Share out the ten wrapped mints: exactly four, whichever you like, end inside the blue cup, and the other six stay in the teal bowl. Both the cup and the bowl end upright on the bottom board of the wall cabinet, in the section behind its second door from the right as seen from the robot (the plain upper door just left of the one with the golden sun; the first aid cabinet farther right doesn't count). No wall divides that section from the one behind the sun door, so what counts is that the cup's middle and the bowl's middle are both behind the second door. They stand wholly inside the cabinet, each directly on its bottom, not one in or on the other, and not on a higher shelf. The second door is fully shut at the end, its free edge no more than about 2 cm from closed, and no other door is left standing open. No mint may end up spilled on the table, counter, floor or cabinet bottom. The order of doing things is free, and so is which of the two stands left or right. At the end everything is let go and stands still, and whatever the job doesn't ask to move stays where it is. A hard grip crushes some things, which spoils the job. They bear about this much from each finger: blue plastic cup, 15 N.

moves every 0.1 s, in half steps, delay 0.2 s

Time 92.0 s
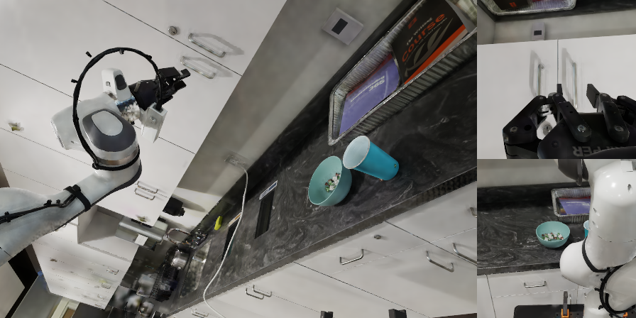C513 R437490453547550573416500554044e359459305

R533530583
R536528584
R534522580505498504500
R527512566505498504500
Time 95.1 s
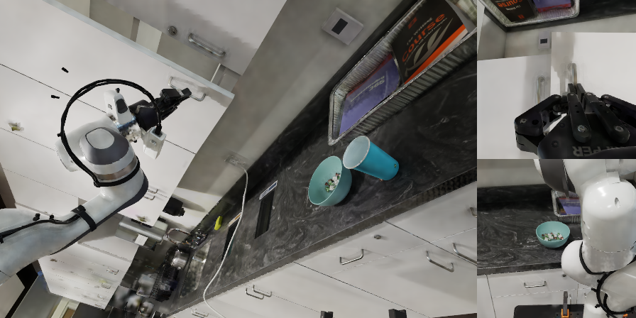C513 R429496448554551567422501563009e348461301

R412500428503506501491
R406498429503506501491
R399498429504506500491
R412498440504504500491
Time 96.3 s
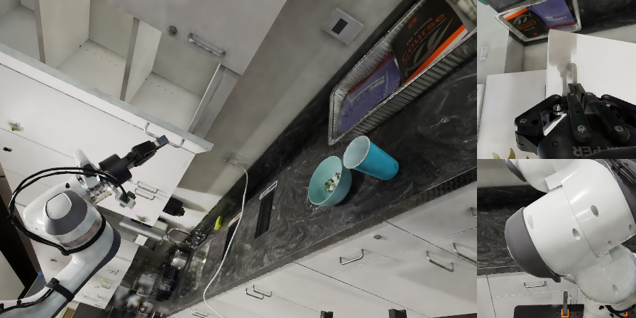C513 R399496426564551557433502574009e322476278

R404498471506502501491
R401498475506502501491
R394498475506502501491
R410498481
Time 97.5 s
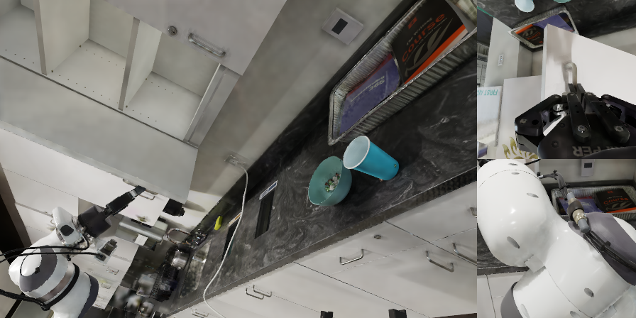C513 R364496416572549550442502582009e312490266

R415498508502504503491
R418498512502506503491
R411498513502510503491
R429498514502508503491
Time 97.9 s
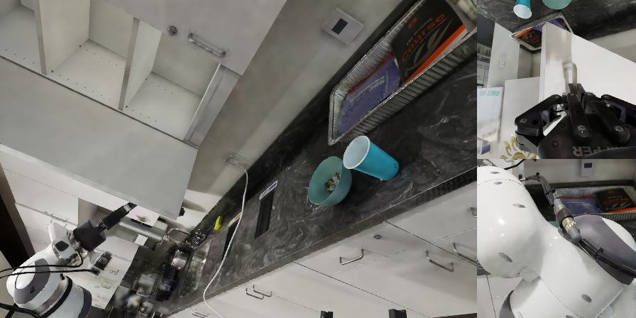C513 R350496416573549548444502583009e310492267

R424498518502506503491
R418498521500506504491
R407498525500508504491
R425498524500506504491
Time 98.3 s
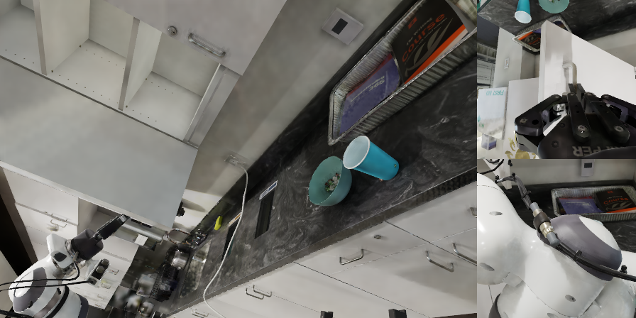C513 R339496417575548545448501585009e307493271

R420498527500506504491
R418498531499506506491
R434498527499504506491
R441498526499502506491
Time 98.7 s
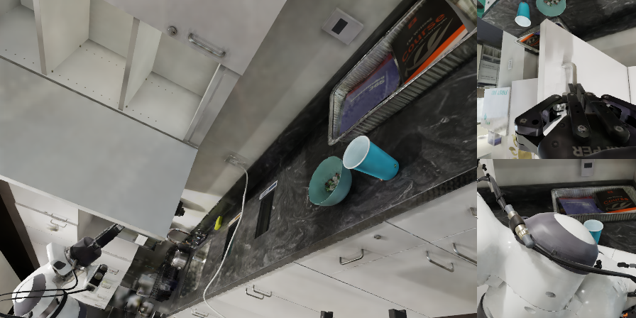C513 R329496420577548542452501588009e303495278

R448500523499500506491
R462500519500500507525
R474500514500498507525
R483500511499496506524
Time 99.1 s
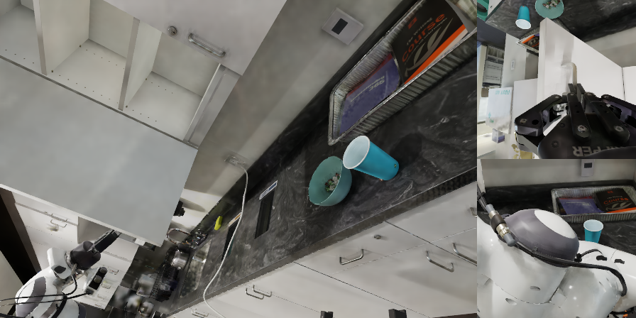C513 R321496422579547539455501589009e300496284

R492502505497498507516
R493504504497498507506
R495506503497498507500
R497504502
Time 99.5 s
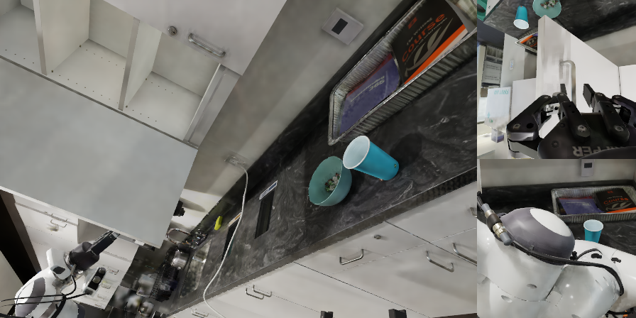C513 R319495423578547540454500589034e300496285

hold
hold
hold
hold
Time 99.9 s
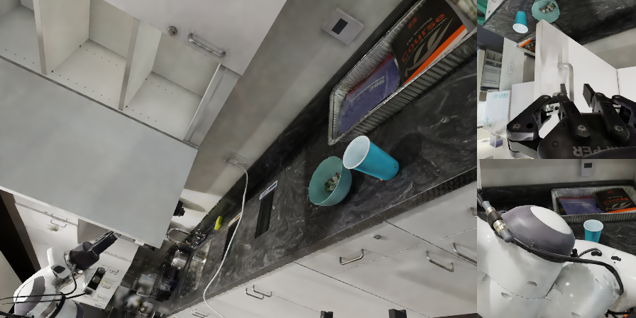C513 R318496424577550540454500589033e300495286

hold
R489494483500498500500
R475492468502494499500
R457488447502490499500
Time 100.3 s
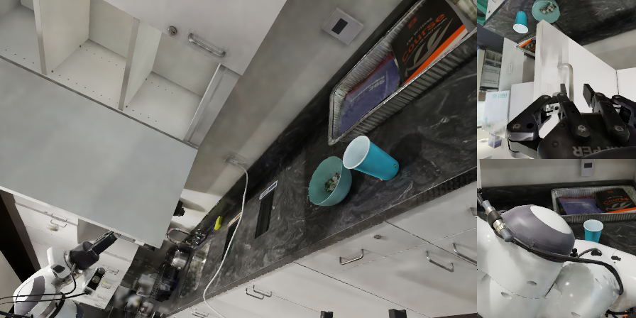C513 R318496424577550540454500589033e300495285

R443486429502486499500
R448488429502486499500
R467486417503482498500
R487484411504478495500
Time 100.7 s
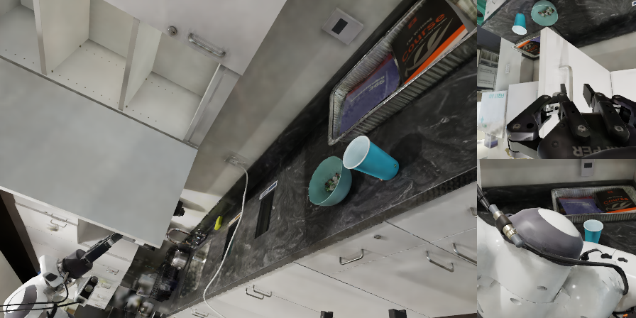C513 R311494419574551543449501586033e302495281

R503488418504478495500
R535490433507476496510
R569490452508474495510
R591492464510474494508
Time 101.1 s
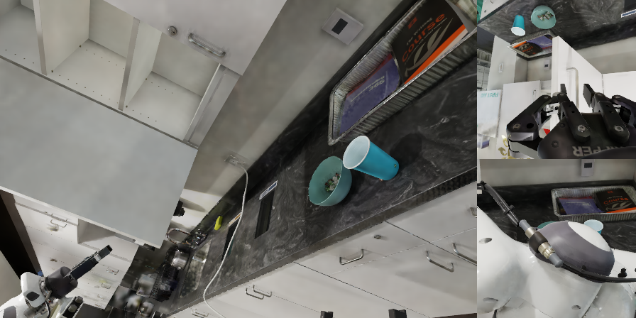C513 R306492408570552549442501582033e305495270

R605494467511474491500
R608494465511474491500
R607494463512474490500
R603494461512474490500
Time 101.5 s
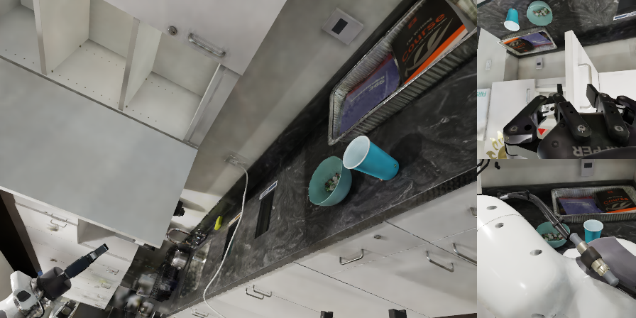C513 R316490401562552559431500573043e314497256

R595496463511476491500
R584498468511478491500
R573500473509482492500
R554502480509486492500
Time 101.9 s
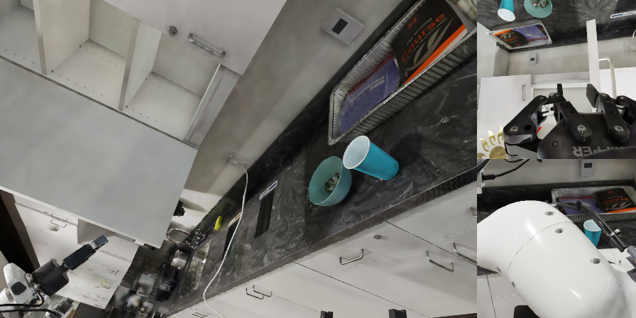C513 R329488397556549567424499564043e323499245

R544504484508488490500
R539502487508490490500
R537502488507490493500
R536502489507490493500
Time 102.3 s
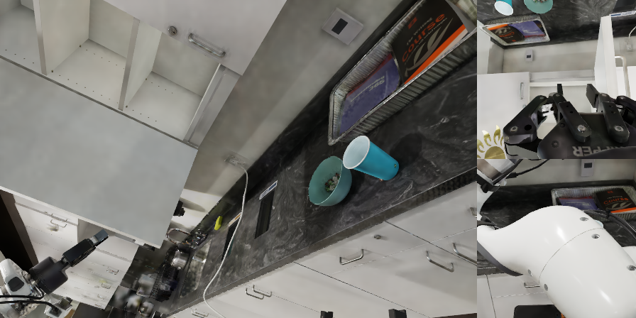C513 R335487394552548571420499560043e328502239

R534502490506490494500
R531504490506490494500
R530504491506490494500
R526506493507492496500
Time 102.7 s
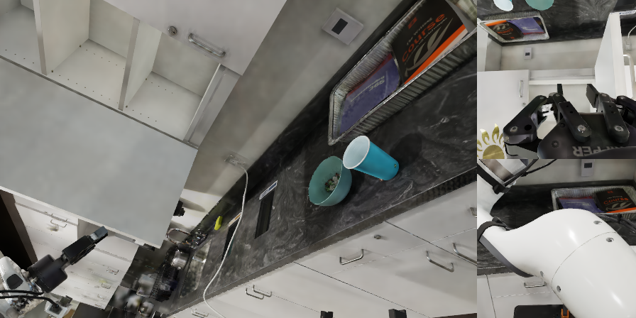C513 R339486393550547573418500557043e330503237

R520506494507494496500
R517508497506496494500
R512506497506496494500
R512506497506496494500
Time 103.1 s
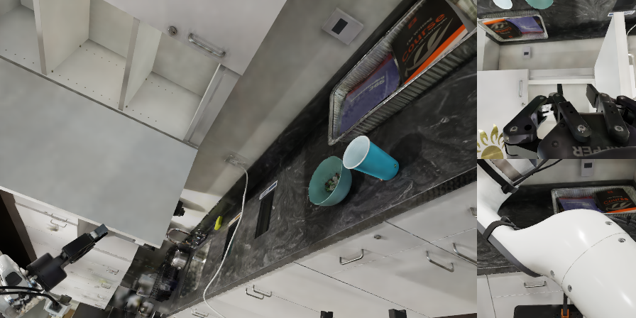C513 R341486392549547574417499556043e332504236

R511506498506496494500
R512506500504496495500
R511508498505496497500
R508506497
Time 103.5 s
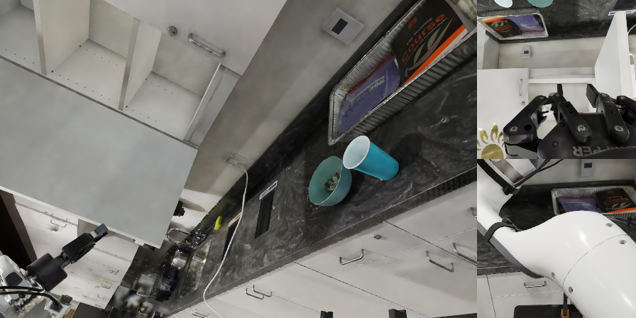C513 R342486392549545574417500555043e332504235

R503504498
hold
hold
hold
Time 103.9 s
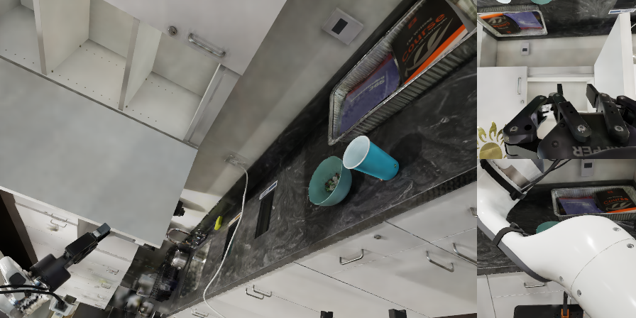C513 R343487392548543576415500553043e334506233

hold
hold
hold
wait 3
R516508514498506501500
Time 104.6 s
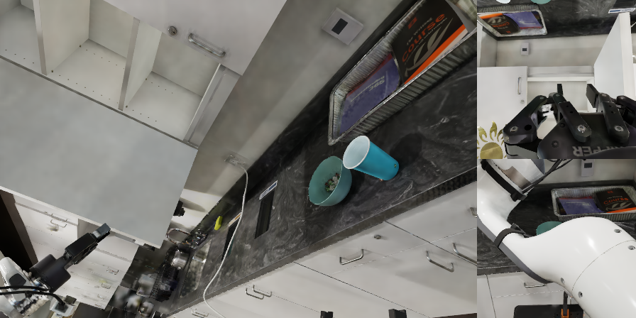C513 R343487391548543576416500554043e334506233

R534520524498510501500
R554534537497516502500
R568546547496518500500
R568550547496518500500
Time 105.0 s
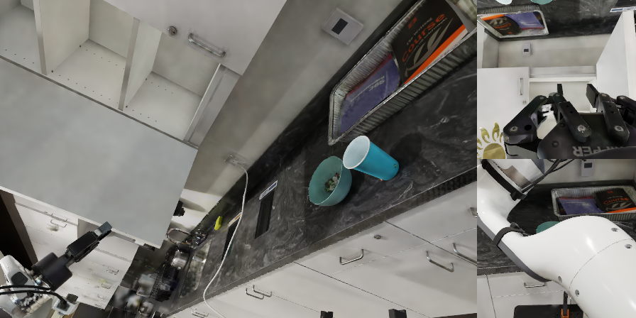C513 R345488392550544575417499556043e333506234

R566554548498520501500
R566556548498520501500
R566558548498520501500
R549542536498514501500
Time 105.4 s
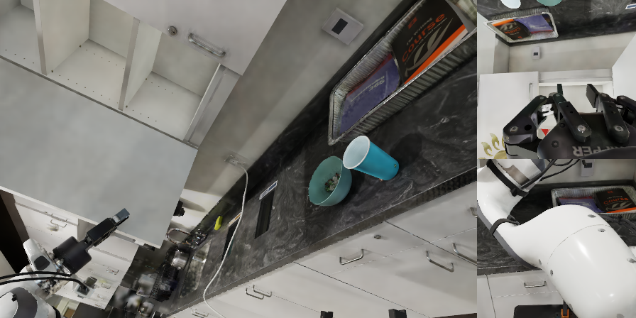C513 R356495399556545569423499564043e327502240

R547544534498514501500
R549548536498514501500
R556558540498518501500
R545548533498514501500
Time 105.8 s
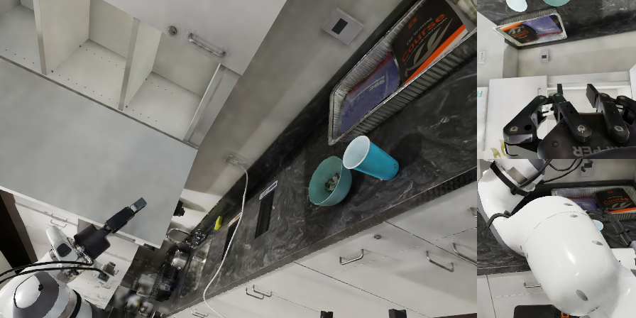C513 R365501404562546564429499570043e321499247

R547552534498514501500
R549556536499514503500
R554564537499516503500
R543552530498512501500
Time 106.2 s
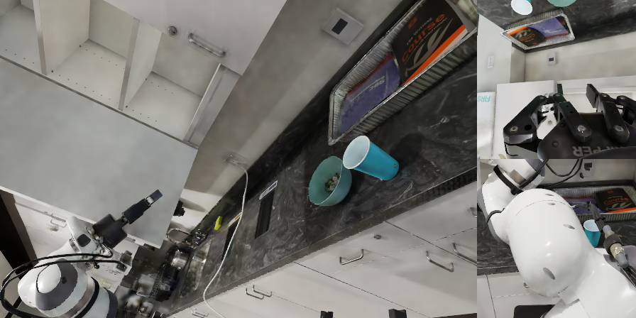C513 R373508408566547559434498575043e316496254

R544556532498514501500
R545560531499514503500
R550570535500516504500
R539556528499512503500
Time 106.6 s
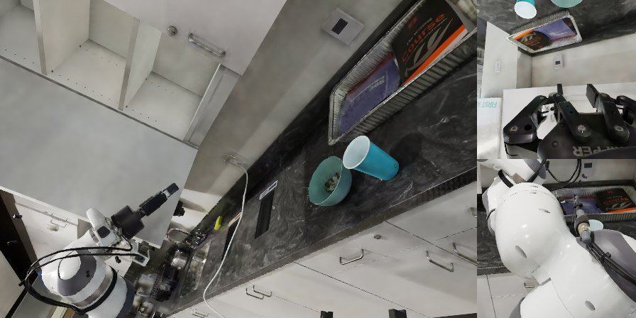C513 R380516413570548553440498580043e311493262

R541560528499512503500
R540566529500512504500
R545574531500514504500
R535560525499510503500
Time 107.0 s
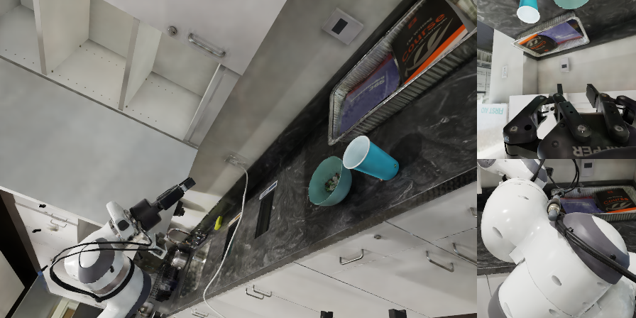C513 R387524416572549548446496584043e308491272

R537564524500510504500
R535568525502510503500
R539580528503512505500
R530564521500510504500
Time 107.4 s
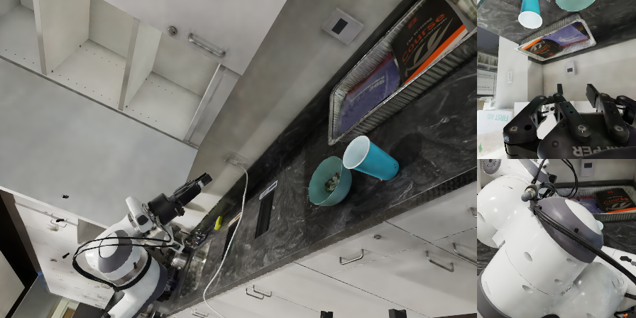C513 R393533419574550544451495587043e305490282

R532568520500510504500
R530572521502510506500
R533582526503512508500
R524564523502508506500
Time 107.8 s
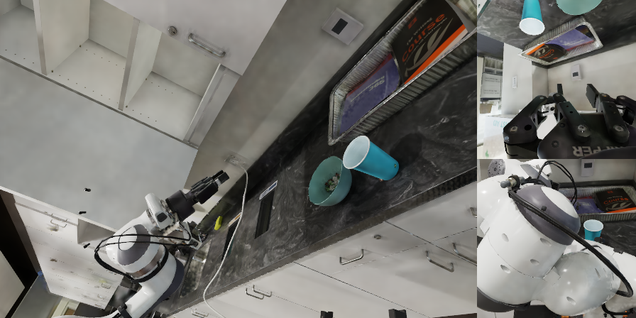C513 R399542421576551541456494590043e304489290

R524568523503508505500
R524572523504510507500
R527586523505510508500
R520568520504508507500
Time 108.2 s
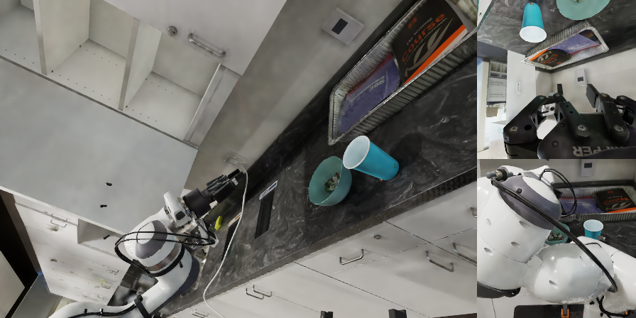C513 R404552423577552537460493591043e303490301

R522570519504508507500
R519576519504510507500
R521588518505510508500
R515568516504508507500
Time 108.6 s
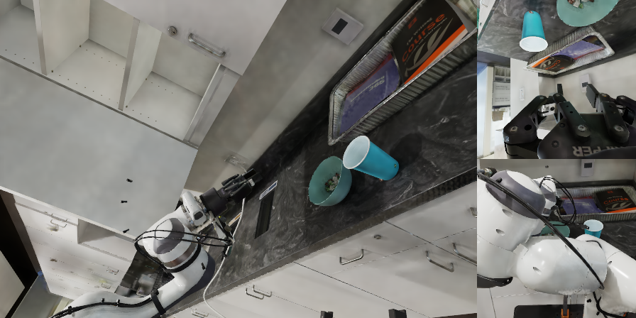C513 R408563425577553535464490593043e302492311

R519570514504508507500
R519574514506508506500
R519588514506508506500
R516568514505506504500
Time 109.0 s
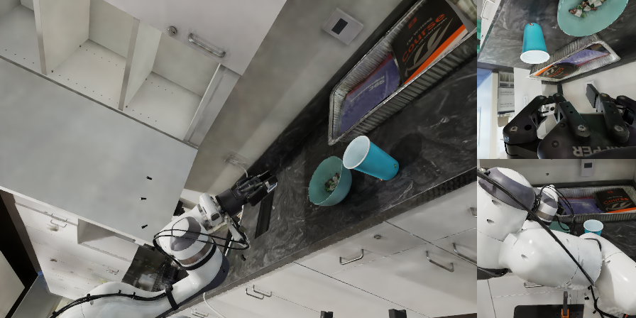C513 R411575426577556532469487594043e303494321

R519570512506506501500
R519572512506508501500
R521586510507508503500
R519566512506506498500
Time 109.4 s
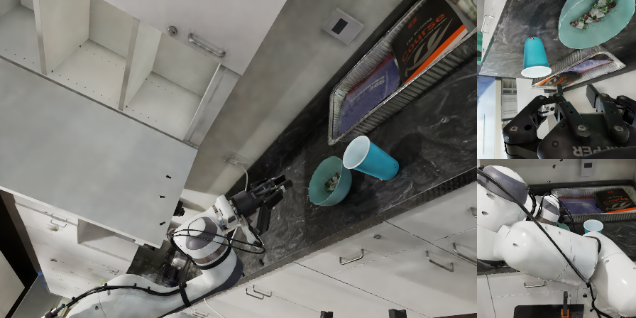C513 R413587427575558531473485595043e304497329

R524568511506506498500
R522568512506506498500
R519570512506506498500
R519566512506506498500
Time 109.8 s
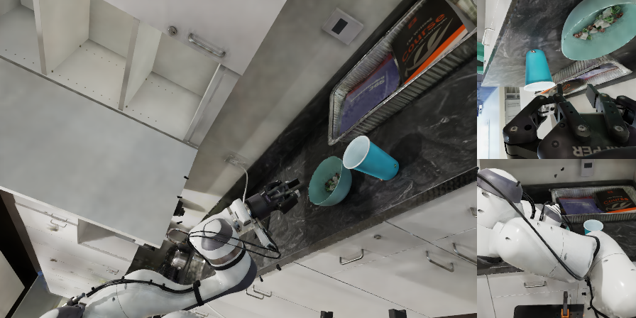C513 R415596427574560530476482595043e305502336

R518546510505504497500
R516540511505502497500
R514534510
R511534510503502498500
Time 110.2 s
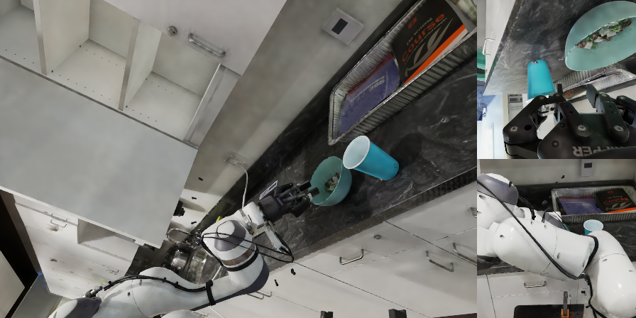C513 R417606427574561529479480596043e306507343

R511530510
R511528510503502498500
R511528510
R510528508503502498500
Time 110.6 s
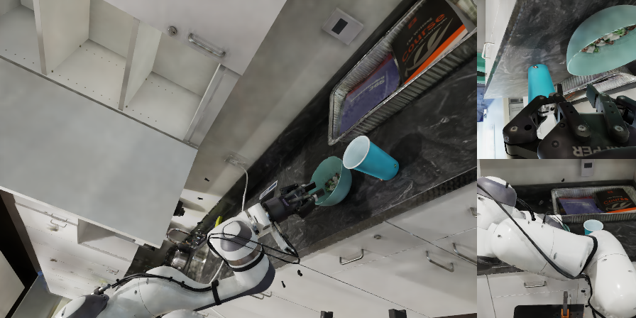C513 R418610428574561529480479596043e306510345

R510526508
R510520508
R507516507
R507512507
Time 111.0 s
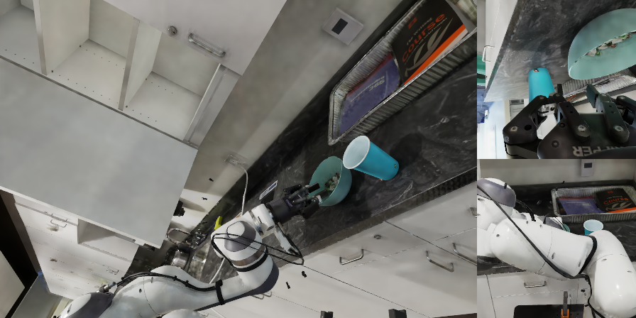C513 R418613428574561529480479596043e306512347

R506510506
R506508506
R506508506
R506508506
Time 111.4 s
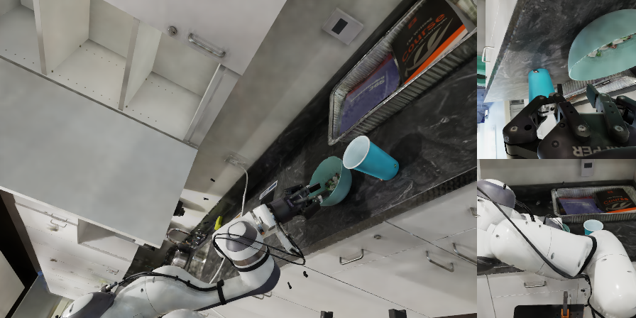C513 R418613428574561529481479596043e306513347

R506506506
R503502505
hold
hold
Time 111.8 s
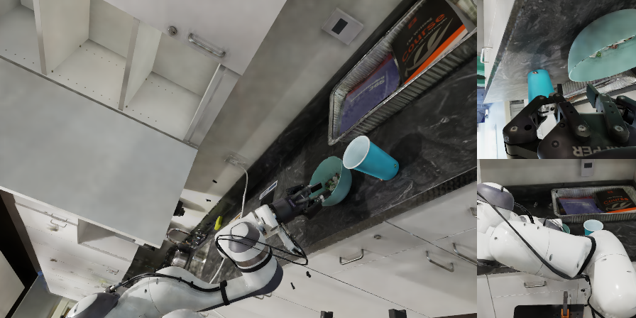C513 R419615428575560529481478596043e306515348

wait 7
R502518499
R502532499
R503536501
R508538505
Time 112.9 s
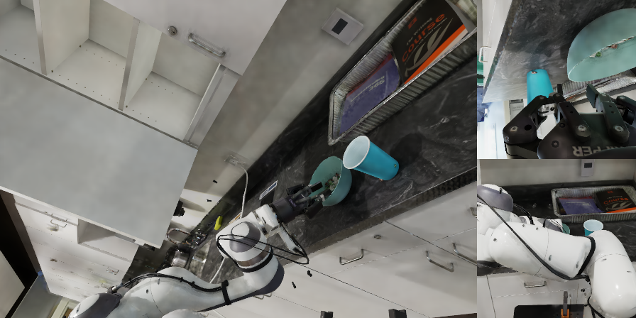C513 R419615429575560529480478596043e306516348

R513536506
R514534508
R514532508
R511524507
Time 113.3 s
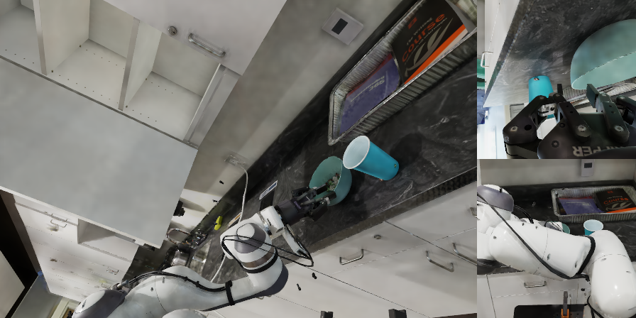C513 R419620429574561528481479596043e307518350

R513520509
R515520509
R516520511
R518520510
